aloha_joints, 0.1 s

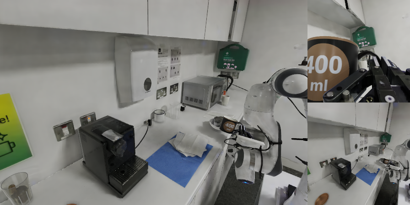R joints -9 23 17 -161 -100 60 14, 220 337 107, 87 29 40, 39 -90 -18, 11. Camera -785 232 600, 71 60 -36, 65 -76 0
[-0.154, 0.394, 0.305, -2.816, -1.752, 1.048, 0.249, 0.12]

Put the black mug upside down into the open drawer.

[-0.247, 0.014, 0.298, -2.945, -1.773, 1.342, 0.184, 0.00]
